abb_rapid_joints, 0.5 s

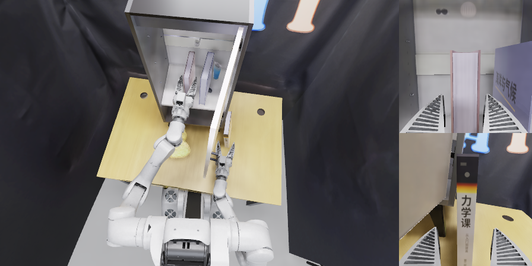R joints -98 -10 -20 -97 -2 5 -30, 498 -195 117, 96 -15 -25, -11 -98 16, 89. L joints 55 14 27 -121 -25 38 31, 717 46 490, 99 -14 -4, -14 -99 0, 66. Camera 51 -27 1420, 37 0 -93, 4 -100 1
T_ROB_R: MoveAbsJ [-97.6,-10.2,-20.1,-97.0,-1.6,5.0,-30.2], vmax, fine, tool0;
T_ROB_R: g_MoveTo 88.8;
T_ROB_L: MoveAbsJ [54.9,13.9,26.8,-120.6,-25.2,38.0,31.5], vmax, fine, tool0;
T_ROB_L: g_MoveTo 66.0;

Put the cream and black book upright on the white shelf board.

T_ROB_R: MoveAbsJ [-85.4,-7.7,-18.8,-83.8,1.3,6.4,-27.8], vmax, fine, tool0;
T_ROB_R: g_MoveTo 87.4;
T_ROB_L: MoveAbsJ [61.3,15.5,25.9,-132.1,-26.0,43.2,34.5], vmax, fine, tool0;
T_ROB_L: g_MoveTo 67.2;
